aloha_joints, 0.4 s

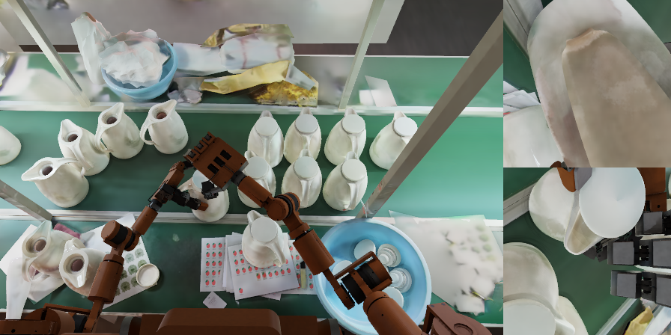R joints 136 -103 -122 -57 62 19 -58, 533 113 222, -5 -9 -99, -100 5 5, 48, tips -129 -47 138, -173 -122 118, -121 -131 129, -98 -157 116. L joints -92 -77 -83 78 46 29 65, 517 140 125, -49 -76 -42, 76 -14 -64, 89, tips -127 31 147, -189 154 115, -162 182 115, -131 203 105. Camera 27 -47 1271, 47 2 -88, 1 -100 -2
[-1.604, -1.338, -1.452, 1.365, 0.799, 0.500, 1.132, 0.74, -0.127, 0.031, 0.147, -0.189, 0.154, 0.115, -0.162, 0.182, 0.115, -0.131, 0.203, 0.105, 2.376, -1.794, -2.129, -0.995, 1.087, 0.337, -1.008, 0.42, -0.129, -0.047, 0.138, -0.173, -0.122, 0.118, -0.121, -0.131, 0.129, -0.098, -0.157, 0.116]

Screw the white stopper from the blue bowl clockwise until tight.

[-1.604, -1.338, -1.452, 1.365, 0.799, 0.499, 1.132, 0.72, -0.127, 0.030, 0.147, -0.189, 0.154, 0.115, -0.162, 0.182, 0.115, -0.131, 0.203, 0.105, 2.226, -1.943, -1.933, -1.045, 0.695, 0.320, -0.958, 0.41, -0.129, -0.046, 0.138, -0.172, -0.122, 0.118, -0.120, -0.130, 0.129, -0.098, -0.156, 0.116]
